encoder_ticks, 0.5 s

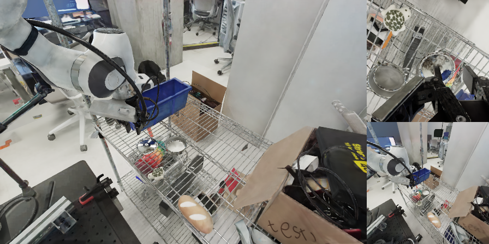R joints 10 18 12 -129 -6 147 -9, 510 213 156, 3 2 -100, -59 81 0, 36. Camera 318 -260 636, 51 54 -67, 75 -66 3
2162,2252,2189,584,1975,3726,1945,36

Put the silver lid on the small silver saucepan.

2181,2417,2176,729,1920,3719,1904,37
